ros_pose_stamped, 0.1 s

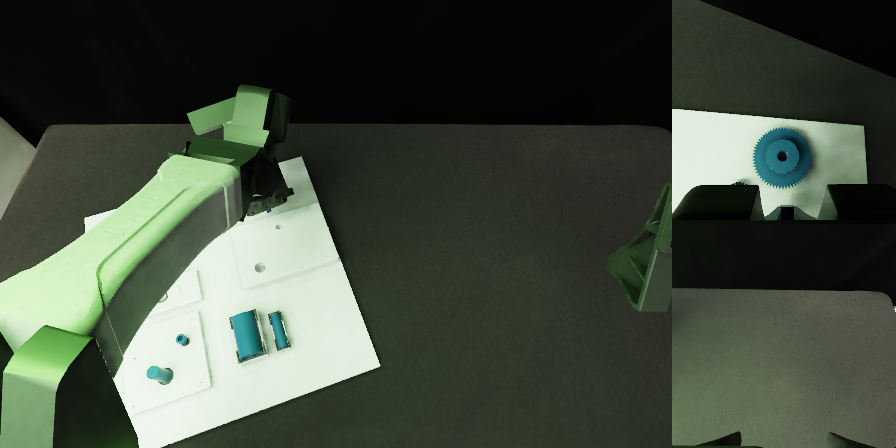R 336 -253 232, 73 -1 -68, -1 -100 1, 74. L 522 163 43, 56 23 -79, 41 -91 3, 9. Camera 201 32 567, 47 3 -88, 1 -100 -2
right_pose: {position: {x: 0.3356, y: -0.2525, z: 0.2320}, orientation: {x: 0.916, y: -0.002, z: 0.401, w: 0.004}}
right_gripper: {position: 0.0740}
left_pose: {position: {x: 0.5223, y: 0.1630, z: 0.0429}, orientation: {x: -0.924, y: -0.205, z: -0.317, w: 0.053}}
left_gripper: {position: 0.0093}

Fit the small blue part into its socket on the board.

right_pose: {position: {x: 0.3355, y: -0.2525, z: 0.2318}, orientation: {x: 0.916, y: -0.002, z: 0.400, w: 0.004}}
left_pose: {position: {x: 0.5002, y: 0.1871, z: 0.0699}, orientation: {x: -0.923, y: -0.201, z: -0.327, w: 0.016}}
left_gripper: {position: 0.0000}
